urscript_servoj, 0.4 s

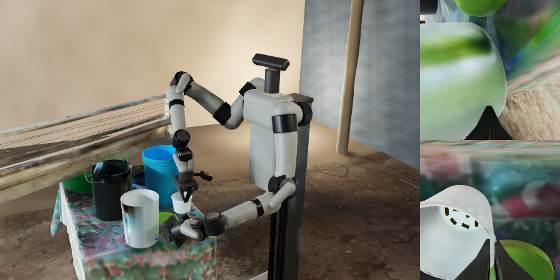R joints 49 155 67 -133 8 -13 -54, 377 -101 68, 0 -8 -100, 15 99 -8, 3. L joints -11 17 -13 -80 -79 -51 -20, 578 32 33, 41 -74 -54, -27 46 -84, 0. Torso joints 640. Base. Camera 1224 1274 912, -54 -77 -34, -82 58 0
servoj([0.8497, 2.7071, 1.1755, -2.3198, 0.1475, -0.2190, -0.9362]) # right
rq_move(245) # right
servoj([-0.1965, 0.2998, -0.2212, -1.3938, -1.3705, -0.8833, -0.3515]) # left
rq_move(255) # left
set_torso([0.640])
set_base([0.000, 0.000, 0.0000])

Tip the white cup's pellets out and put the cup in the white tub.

servoj([0.8534, 2.7108, 1.1745, -2.3122, 0.1522, -0.2314, -0.9297]) # right
rq_move(255) # right
servoj([-0.2409, 0.2165, -0.2396, -1.3242, -1.4142, -0.8630, -0.3433]) # left
set_base([0.000, 0.000, -0.0010])
